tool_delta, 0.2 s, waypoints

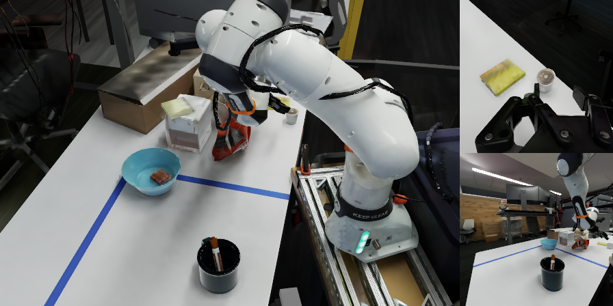R 173 883 1241, 64 63 44, 56 2 -83, 56. Camera 987, 0 66 75, 100 0 0

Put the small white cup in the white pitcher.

R500492506499498498501
